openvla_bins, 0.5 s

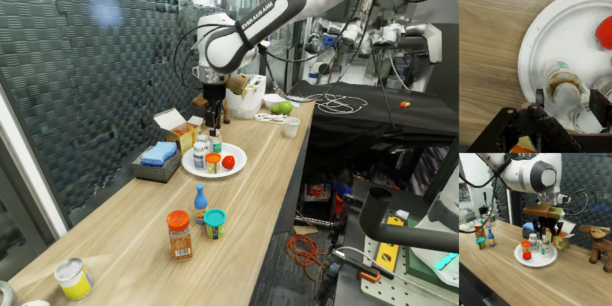R -49 -78 843, 0 85 52, -21 51 -83, 49. Camera 470, 0 -85 -52

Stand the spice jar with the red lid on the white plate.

127 118 100 126 129 128 153
